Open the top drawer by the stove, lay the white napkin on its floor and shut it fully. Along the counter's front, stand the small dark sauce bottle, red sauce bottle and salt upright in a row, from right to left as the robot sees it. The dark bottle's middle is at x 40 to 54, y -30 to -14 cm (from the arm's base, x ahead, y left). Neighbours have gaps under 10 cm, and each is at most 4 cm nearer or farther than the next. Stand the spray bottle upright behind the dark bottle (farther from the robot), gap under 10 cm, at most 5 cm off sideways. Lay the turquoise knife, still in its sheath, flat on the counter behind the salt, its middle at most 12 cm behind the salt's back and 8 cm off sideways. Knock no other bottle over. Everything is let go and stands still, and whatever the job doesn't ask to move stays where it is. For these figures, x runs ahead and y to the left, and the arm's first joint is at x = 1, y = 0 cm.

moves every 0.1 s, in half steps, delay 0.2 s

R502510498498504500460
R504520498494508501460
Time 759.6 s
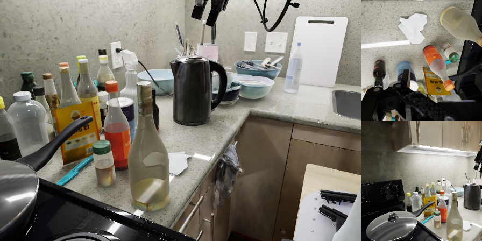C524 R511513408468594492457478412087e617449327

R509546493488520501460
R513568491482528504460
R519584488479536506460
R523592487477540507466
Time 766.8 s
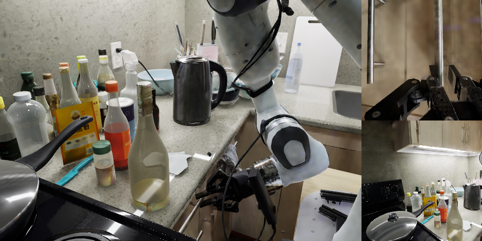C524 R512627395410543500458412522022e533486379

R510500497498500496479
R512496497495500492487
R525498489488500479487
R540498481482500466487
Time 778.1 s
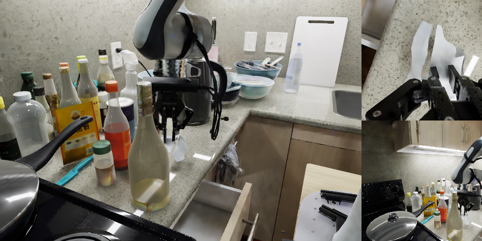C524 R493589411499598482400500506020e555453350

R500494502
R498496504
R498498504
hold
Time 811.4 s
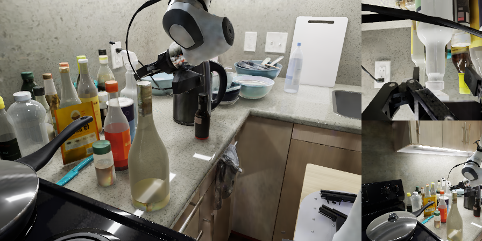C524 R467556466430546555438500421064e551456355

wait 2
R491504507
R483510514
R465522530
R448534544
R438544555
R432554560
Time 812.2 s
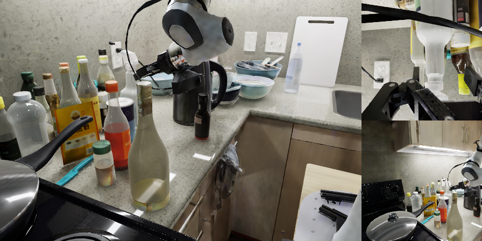C524 R466556467430546555439501421064e550457356

R438556555
R443552549
R458540539
R469528530
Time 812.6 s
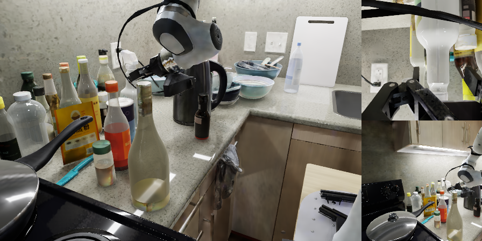C524 R460560472430546555439501421064e543462359

R476516523500500502460
R482510516500500502460
R483508514498500502460
R485510512498500502460
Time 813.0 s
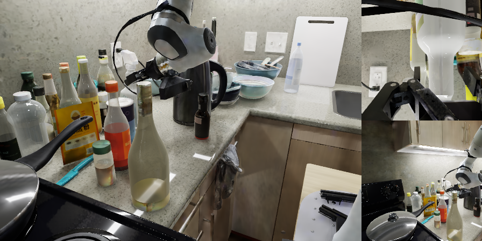C524 R457562474430546555439501421057e540466360

R487498509498500502460
R489486509498500502460
R497466506498500502460
R506446501
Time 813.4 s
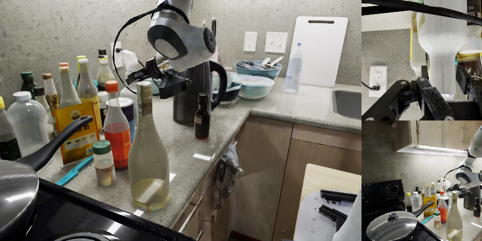C524 R457562475430546555439501421043e540465360

R531444493500496504490
R552446482501494506490
R576456474499492506490
R587464466499488508490
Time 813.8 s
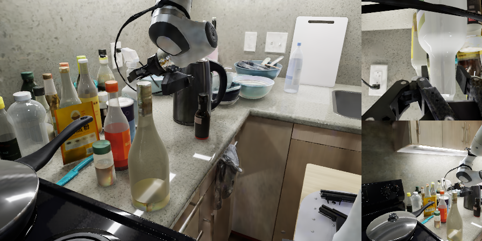C524 R460560475431548554440502420043e542464360

R591466464501486510490
R561468471503488510490
R561466469503488510490
R561466467503488510490
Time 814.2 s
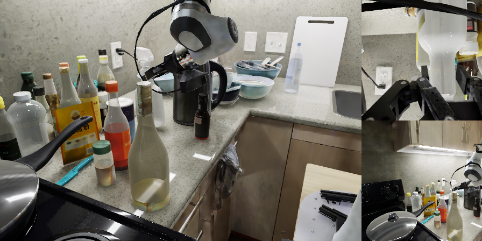C524 R473559471429550550443502418043e551457359

R555466472503488510490
R556472476503490510490
R550478480503490512490
R533478486503492512490
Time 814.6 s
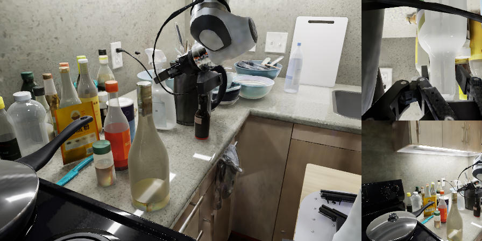C524 R484559466427550546447501415043e560453358

R517488492503494510490
R504494500505496510490
R496496504505498508490
R497498508505500508490
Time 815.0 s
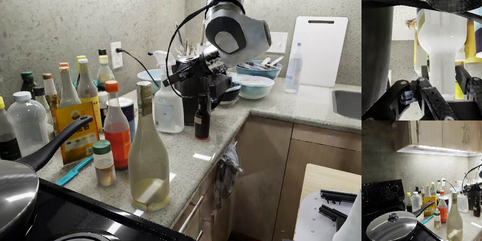C524 R489561463425549544450500413043e564451357

R498496514505502508490
R498502514503502508490
R498506516503502508490
R496512517503502508490
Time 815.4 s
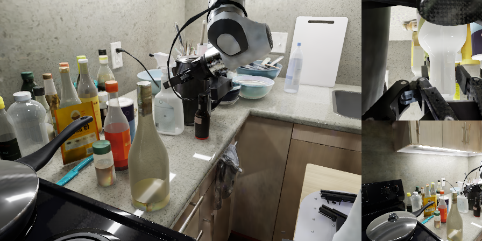C524 R489562463424549543451501413043e564451357

R496518517503504506490
R496518517503504506490
R496518517
R496518517
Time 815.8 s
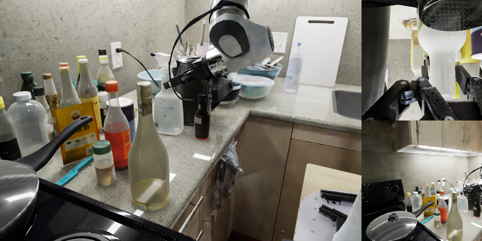C524 R489562463423547543452500413043e564451358

R496518517
R496518517
R498518514
R499518512
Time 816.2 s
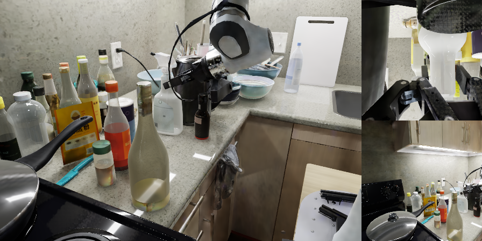C524 R489562463422545544451500413043e563451358

R499518510
R499518510
R499518510
R500508504500502496521
R500500500500502496521
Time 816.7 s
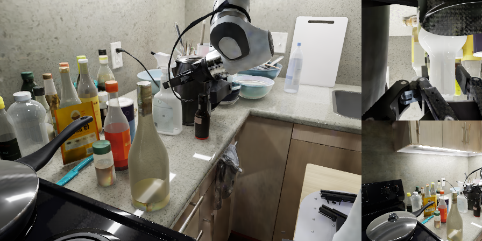C524 R489562463422544544451500413043e563452358

R511494495500502496521
R521488488500502496515
R544472475500502496506
R562456463
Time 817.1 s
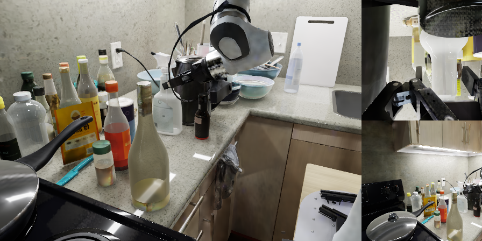C524 R489562463422545544451500413061e564451358

R566446459
R569436446500498500500
R569430434500496498500
R552442444
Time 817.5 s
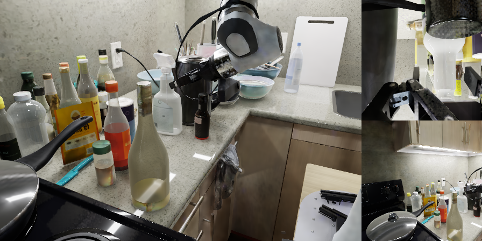C524 R496560461424546545449500414064e570449356

R533440432500490496490
R515442420497484490490
R507454433497486490492
R488452425495486489500
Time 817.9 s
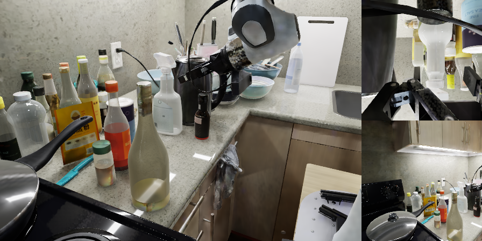C524 R502554454424548543452502412058e583446351

R475452420493484487500
R466452411492482483500
R474460432495488489500
R469462435495488489500
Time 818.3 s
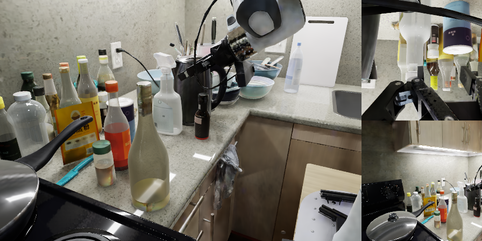C524 R500549444424555535461503408053e592445346

R465466435494488487500
R456466428494486483500
R464468446495490489500
R458470446495492489500
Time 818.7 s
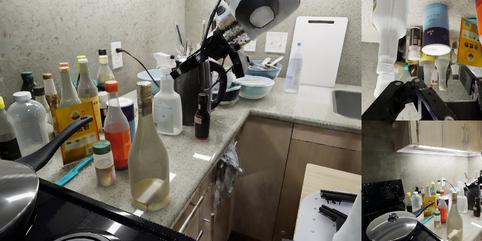C524 R494546434425561526469503405053e597444343

R454472447497490488500
R445470442496488486500
R459474456497494490500
R457474458497494488500
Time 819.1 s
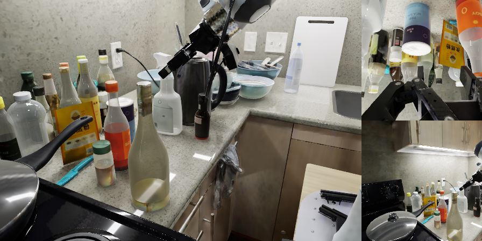C524 R485543423429568517479503402053e597444341

R455474459497492488500
R451474457496490486500
R458478466495492490500
R461478476495494492500
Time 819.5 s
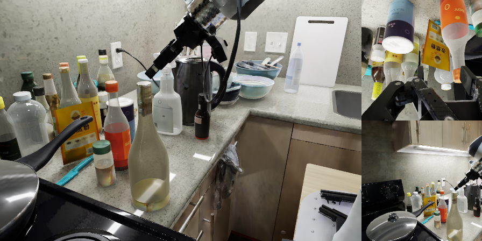C524 R479541416432572513485503401053e596444339

R464482484495496492500
R464484488497496492500
R467484490497498492500
R469486493497498492500
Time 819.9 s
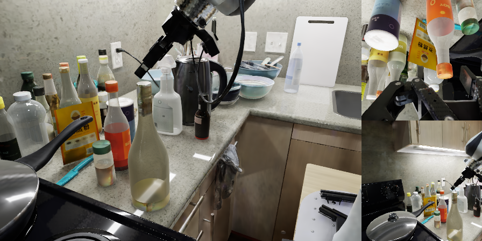C524 R474540410435575508490502401053e594444337

R476486499
R478486502
R480486502498500496500
R480486500
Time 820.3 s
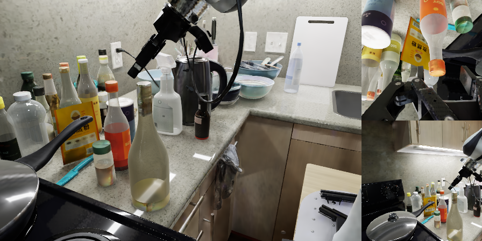C524 R470539407437577506493501400053e593444337

R478486498498500496500
R480486502
R485488506
R489488509
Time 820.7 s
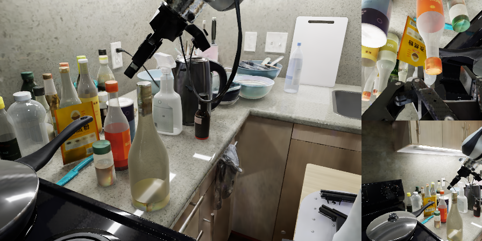C524 R469539405438578504494501400053e592444337

R491488511
R491488511
R491488511
R491490509
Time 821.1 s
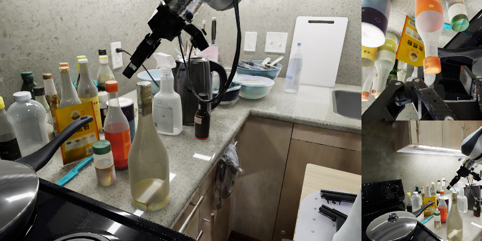C524 R468538405438578504494501400053e591444337

R492494505
R496498502
hold
hold
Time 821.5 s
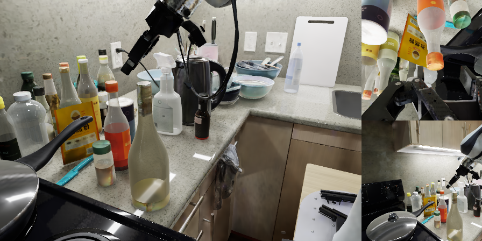C524 R467537406438579504493500400053e591444337

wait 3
R492510499
R482520500
R462540502
R444554504
R434562505
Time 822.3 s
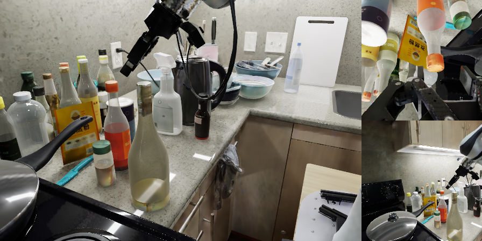C524 R466538406439579504493500400053e589444338

R433568509
R441558511
R449548512506500501500
R465528512506500501500
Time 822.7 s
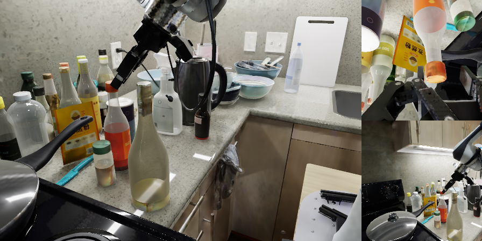C524 R458548406440580502494498400053e579445342

R477512509506500503500
R487500506507502505460
R490494503505502506460
R494494501505502506460
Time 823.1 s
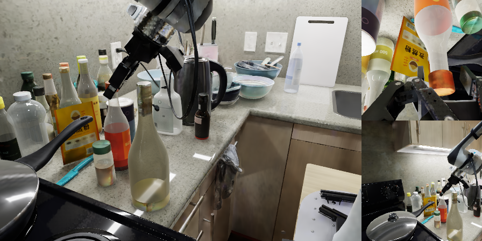C524 R455552407441580502494498400052e572446344

R494494501504500504460
R508480497504500504467
R520466498504500502468
R532450502504500502468
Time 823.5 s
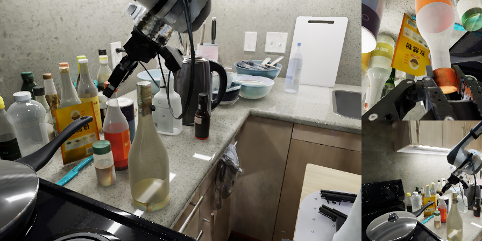C524 R454552407439580503494499400032e572446344

R543434505
R566438517
R587448527
R587462525
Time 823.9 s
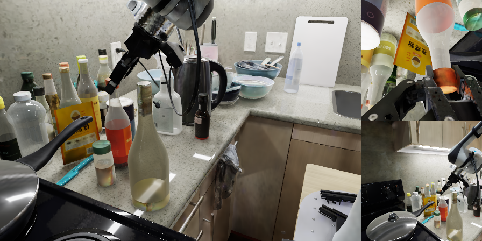C524 R456549408440580505494501400032e575446343

R595472526
R596476528
R600478529
R583476521
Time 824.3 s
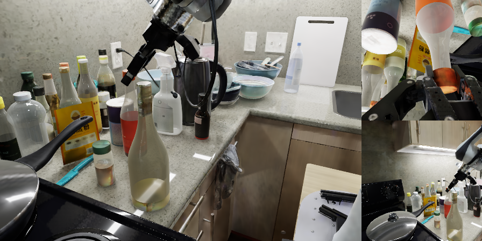C524 R468546415440580505492501400032e582444342

R583476521
R585474523
R594476528
R581476521
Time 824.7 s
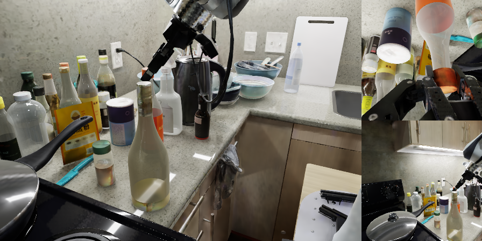C524 R477546420440580505492501400032e587444341

R583476521
R585476521
R589476524
R589480526
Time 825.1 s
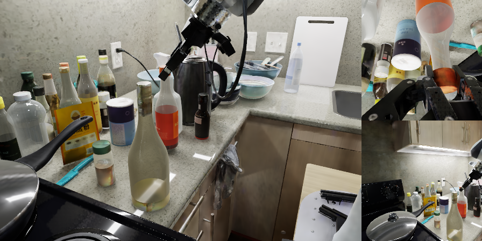C524 R488546426440580505492501400032e592444340

R583482521
R566482511
R544494501
R530502495
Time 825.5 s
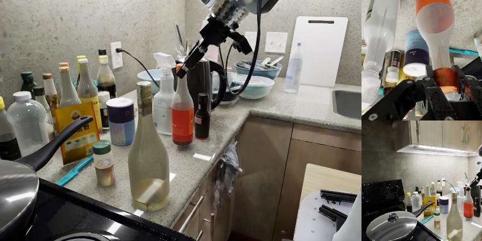C524 R500546432440580505492501400032e595444340

R521508490
R515510490
R509502493
R506500495
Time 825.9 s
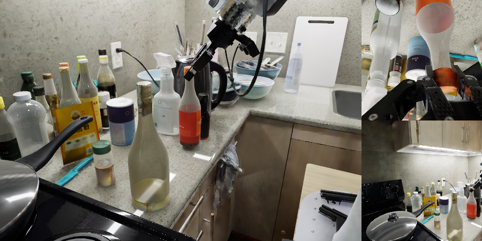C524 R504549433441580505493501400032e596444340

R502502498
R500504498
R500508498
R500506500
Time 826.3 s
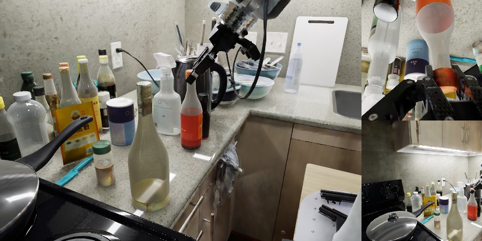C524 R505551432441580504494501400032e596444340

R500502498
hold
hold
hold
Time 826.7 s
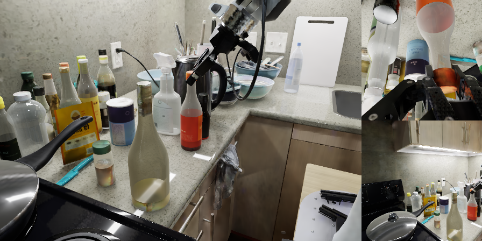C524 R505551433440580504494500400032e595444341

R500500498500500502523
R500500500500500502523
R508488499500500502523
R518478498500500500516
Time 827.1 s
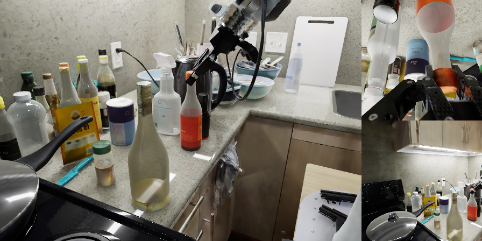C524 R505551433439579504494500400038e595444341

R536454496500500500507
R551432492
R549424485
R537424474496500498500
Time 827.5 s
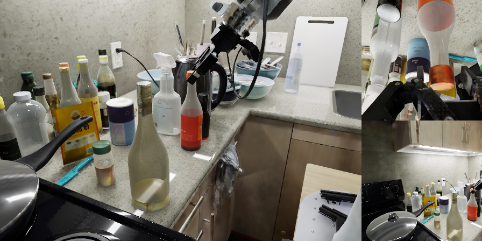C524 R506549434439579505494502400054e597444340

R499438456493498495500
R466454445493496491500
R463472452495496490500
R453482455495496489460
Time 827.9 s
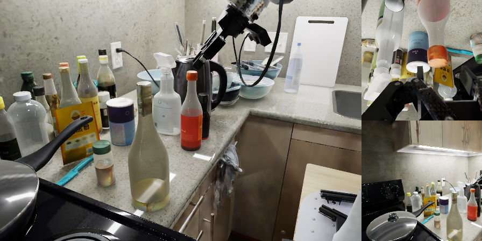C524 R508539432438578504495501400054e603445335

R447484460494496487460
R437480459492496485460
R450486469494498487460
R445498472494496487467
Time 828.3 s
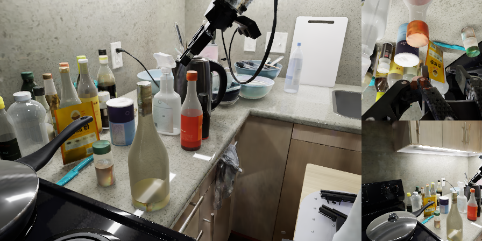C524 R499535425440580502498500400037e602445333

R439510473493496487477
R426516470492496485486
R441516480494498487500
R440530484494496487500
